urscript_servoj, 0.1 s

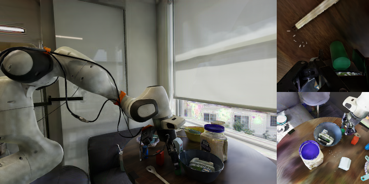R joints -53 -9 43 -133 -1 140 21, 540 -115 49, 21 -13 -97, 50 87 -1, 54. Camera 156 -548 397, 44 90 -6, 90 -44 -2
servoj([-0.9327, -0.1495, 0.7421, -2.3210, -0.0232, 2.4424, 0.3690])
rq_move(98)

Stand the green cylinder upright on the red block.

servoj([-0.9414, -0.1266, 0.7522, -2.3151, -0.0324, 2.4698, 0.3766])
rq_move(109)
